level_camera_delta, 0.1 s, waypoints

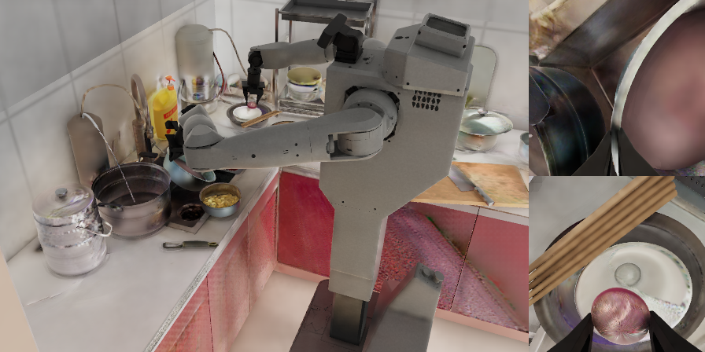R -56 1095 2187, -8 99 -7, -99 -9 -8, 43. L -346 1080 1696, -47 88 6, 75 36 55, 5. Camera 1434, 0 56 83, 100 0 0

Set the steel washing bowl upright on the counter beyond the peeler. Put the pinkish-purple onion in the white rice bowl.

R483543511501502499497 L521427467520502483495
